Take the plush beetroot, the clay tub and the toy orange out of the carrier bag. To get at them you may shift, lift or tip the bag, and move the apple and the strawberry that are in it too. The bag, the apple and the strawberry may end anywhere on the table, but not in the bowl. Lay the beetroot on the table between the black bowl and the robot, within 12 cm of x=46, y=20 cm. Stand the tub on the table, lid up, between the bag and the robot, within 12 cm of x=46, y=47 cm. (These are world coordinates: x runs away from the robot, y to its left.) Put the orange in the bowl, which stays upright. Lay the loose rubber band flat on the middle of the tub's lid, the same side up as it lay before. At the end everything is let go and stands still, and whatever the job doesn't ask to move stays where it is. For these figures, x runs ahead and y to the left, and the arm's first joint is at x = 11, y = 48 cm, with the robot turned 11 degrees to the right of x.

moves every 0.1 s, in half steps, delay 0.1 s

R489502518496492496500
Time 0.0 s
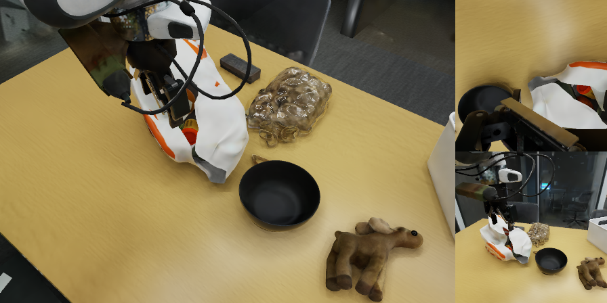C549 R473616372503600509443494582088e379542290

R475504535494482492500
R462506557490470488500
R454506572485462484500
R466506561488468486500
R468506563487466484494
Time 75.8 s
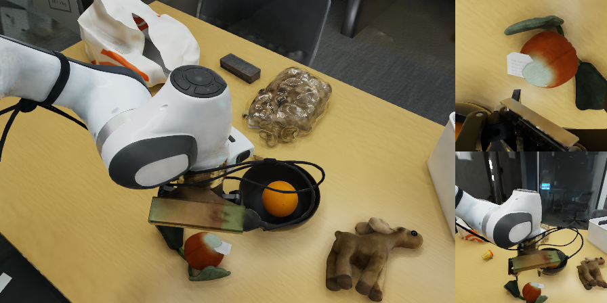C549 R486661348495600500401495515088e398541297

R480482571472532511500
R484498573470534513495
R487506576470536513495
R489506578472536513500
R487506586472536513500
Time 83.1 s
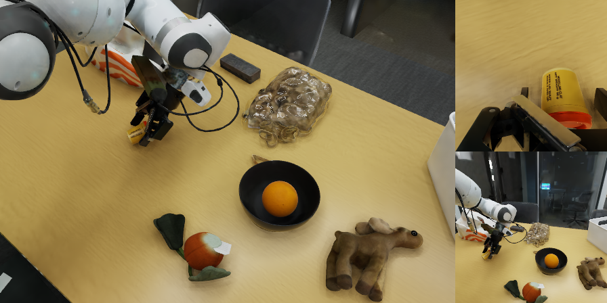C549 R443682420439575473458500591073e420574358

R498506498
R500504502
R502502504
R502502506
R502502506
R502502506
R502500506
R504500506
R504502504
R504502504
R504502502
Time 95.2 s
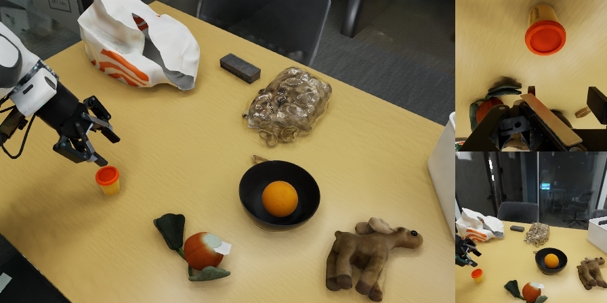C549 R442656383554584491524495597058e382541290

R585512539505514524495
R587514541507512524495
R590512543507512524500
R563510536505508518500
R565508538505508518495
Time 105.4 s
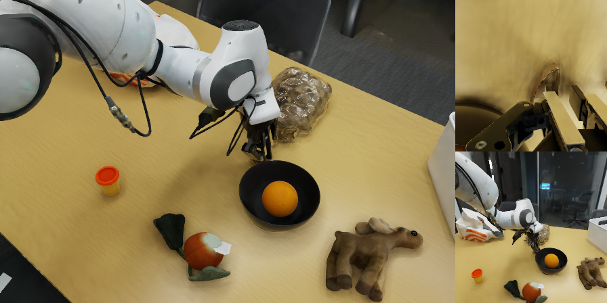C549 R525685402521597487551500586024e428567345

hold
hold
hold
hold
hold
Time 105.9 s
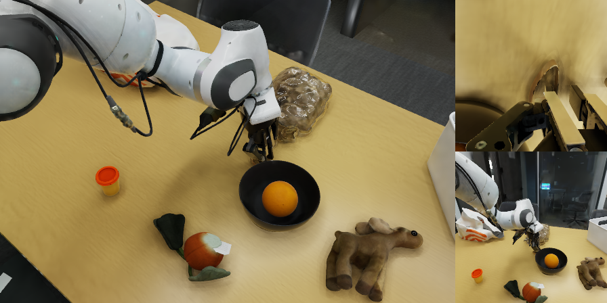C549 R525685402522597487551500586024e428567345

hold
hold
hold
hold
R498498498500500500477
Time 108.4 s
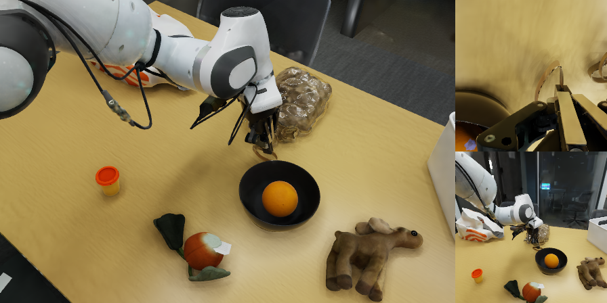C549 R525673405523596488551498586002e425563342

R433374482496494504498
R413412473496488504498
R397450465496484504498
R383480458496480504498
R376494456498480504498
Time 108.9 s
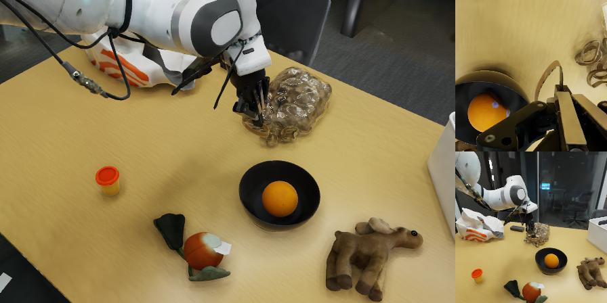C549 R515656405524596488547499588002e417554334

R374498456500480504498
R375498458502480504498
R375498458502480504498
R375496458502480502498
R375496458504480502498
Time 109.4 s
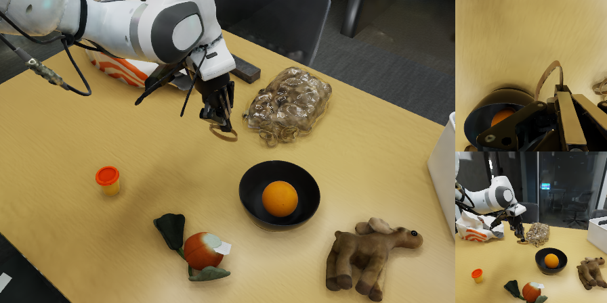C549 R497656400524596489536501593002e408547324

R375496460504482502498
R377498460504482502498
R379498460504482502498
R379500460504482502498
R381500460504482502498
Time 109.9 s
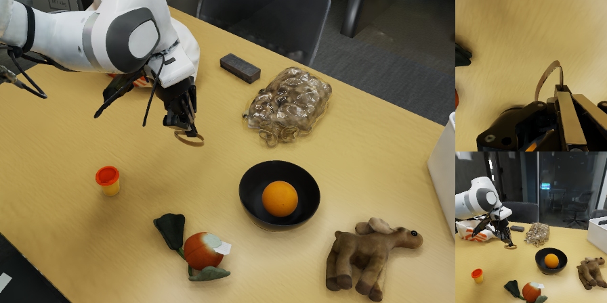C549 R478656396525596492525502597002e399542313

R381500460504482502498
R383500460504482502498
R383500460504482502498
R385500462504482502498
R387500462504482502498
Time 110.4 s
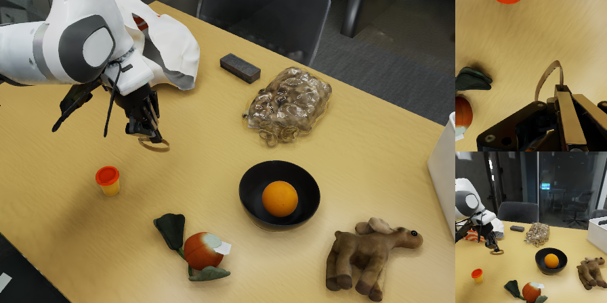C549 R461656392526596494515502599002e393541302

R399500463504484502498
R411500467504486502498
R423500469504488502498
R433502472502490502498
R443502476502492502498
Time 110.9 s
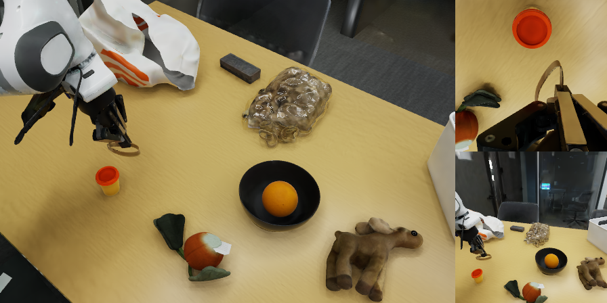C549 R446656389526596498506501600002e387541291

R455504479502494502498
R461504481
R463504481502496504498
R463504483
R461504483500496504498
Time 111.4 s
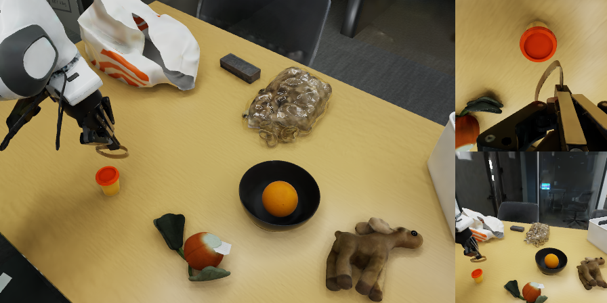C549 R441656387527596499503500600002e385542287

R461504483
R463504483500496504498
R467504483
R473504483
R477504485
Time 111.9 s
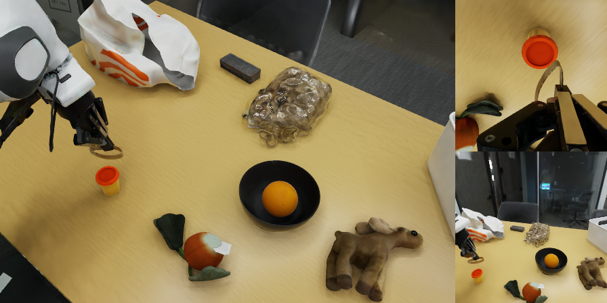C549 R438656387527596500501500600002e384542285

R479504485
R480504487
R482504487
R486502490
R490500494
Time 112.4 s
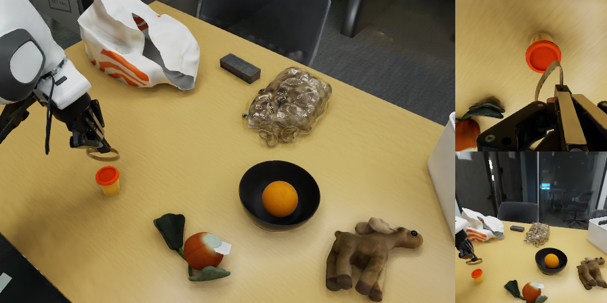C549 R436656385527596500500501600002e384542284

R496500498
hold
hold
hold
hold
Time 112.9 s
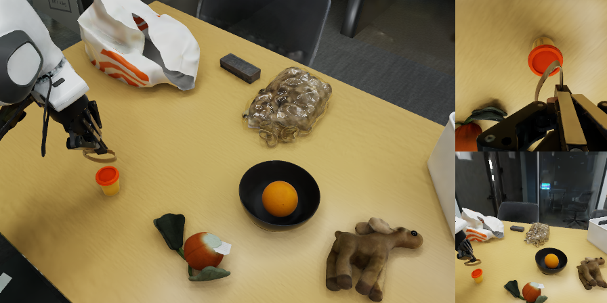C549 R436656385525597500501500600002e384543282

hold
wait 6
R500520502
R498538502
R498536504
R498540504
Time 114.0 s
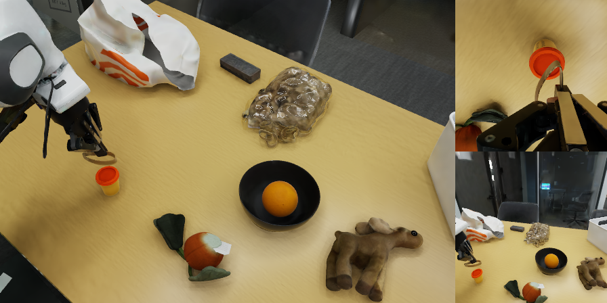C549 R435659384525597499500501600002e384542284

R502540504
R504530504
R506530502504502496498
R508528502504504494498
R510526502506504494498
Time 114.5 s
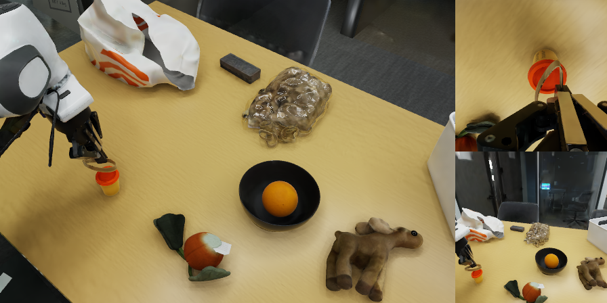C549 R434664385523597498499502600002e386541288

R512520500506504494498
R512518500504502494498
R512518500504502494498
R512520502504502492498
R512522502504502492498
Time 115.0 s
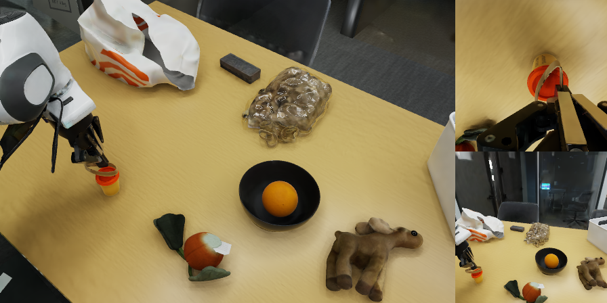C549 R434668385522597499499502600002e387541291

R512518500504504492499
R510512500504504494498
R510508500504504494498
R510504502506502494498
R510502502506502494498
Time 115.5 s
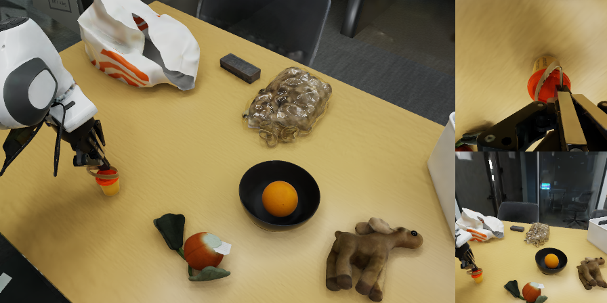C549 R434670385523597498499502600002e387541293

R510502502506502494498
R506502498504502494498
hold
hold
hold
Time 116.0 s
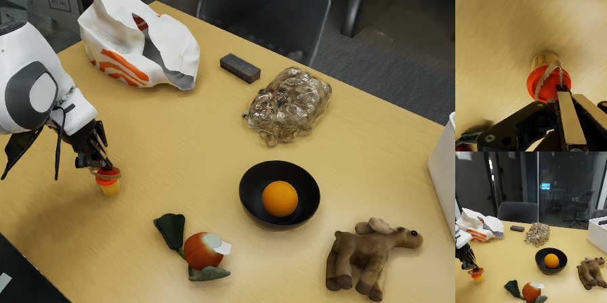C549 R435670385525597500500500600002e387541293

hold
hold
hold
hold
hold
hold
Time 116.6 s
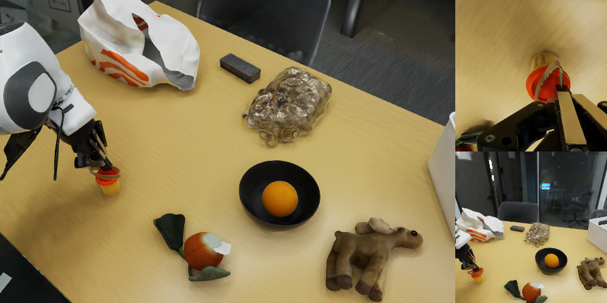C549 R435670385526597500500500600002e387541293

R500500498500500500514
R500500498498500500512
R500500498498500500510
hold
hold
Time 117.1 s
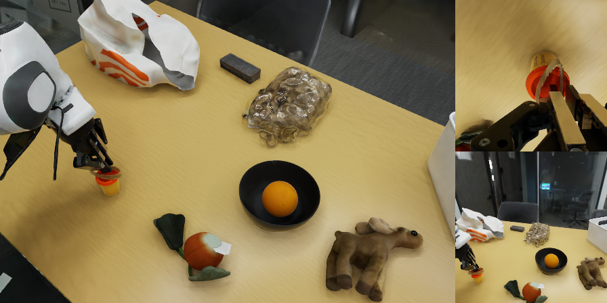C549 R435670385526597500500499600014e386541292

hold
hold
hold
hold
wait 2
R500482502
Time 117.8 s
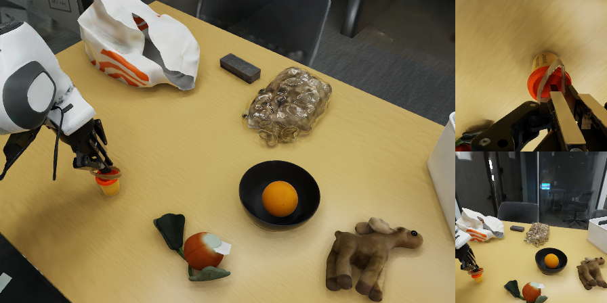C549 R435670385526597500500500600014e386541292

R500462502
R496442504500500500509
R490430504502500502509
R478424505502498504524
R468424505502496506517
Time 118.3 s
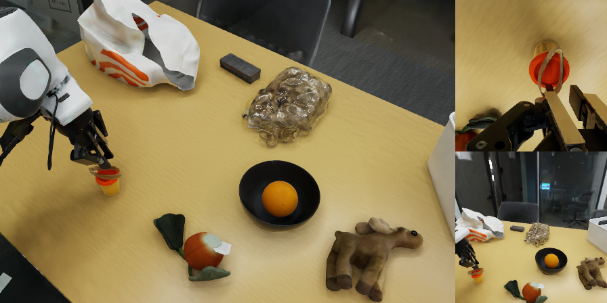C549 R436662384528596498502501600026e384542287

R462426505502496506532
R458428505502496506523
R458430505502496508532
R458430505502496508523
R462436505500496508527
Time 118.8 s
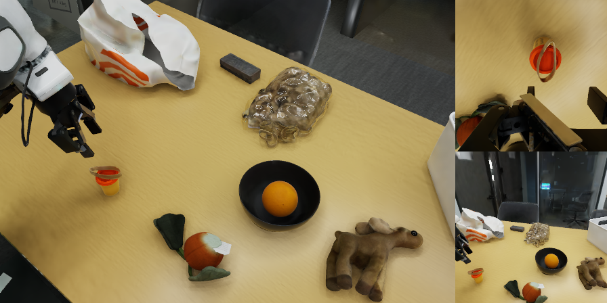C549 R432648384529596499502500600070e381544277

R464444505500496508518
R470464507500496508510
R476482507500494510500
R480496507500494510500
R482502507500496510500
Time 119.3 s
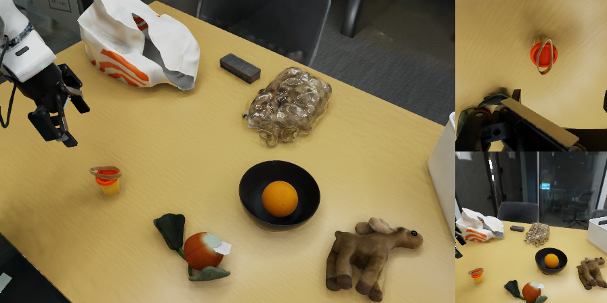C549 R429641384529596499502500600088e380546273

R484502509500496510500
R484502509500496510500
R488502506500496508500
R492500506
R496500504
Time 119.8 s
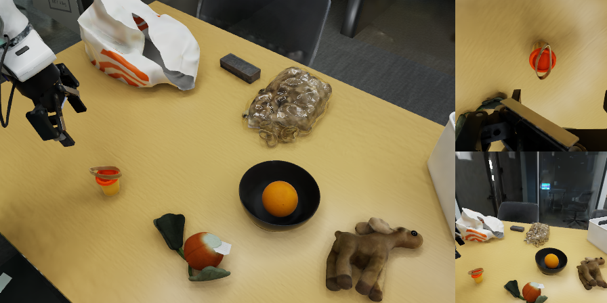C549 R427641385526596500501500600088e380546272

hold
hold
hold
hold
hold
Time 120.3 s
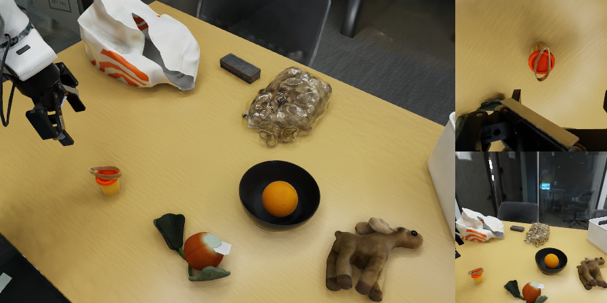C549 R427641385525597500500500600088e380546272

hold
hold
hold
hold
hold
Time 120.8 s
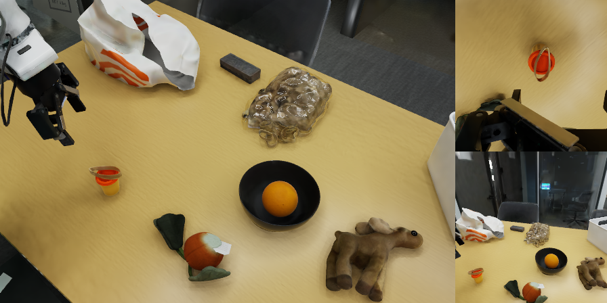C549 R427641385525597500500500600088e380546273

hold
hold
hold
hold
hold
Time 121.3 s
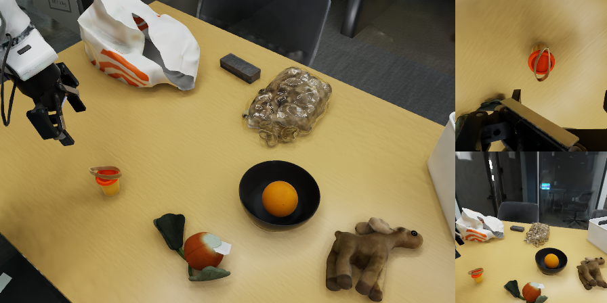C549 R427641385525597500500500600088e380546273

hold
hold
hold
hold
hold
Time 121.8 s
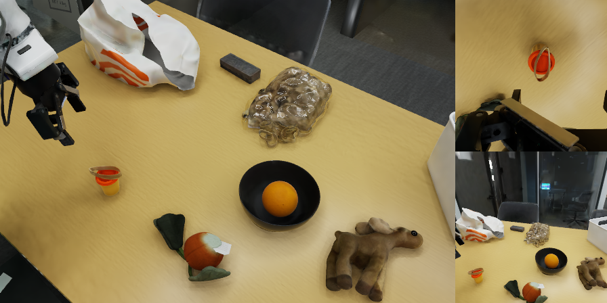C549 R427641385525597500500500600088e380546273

done
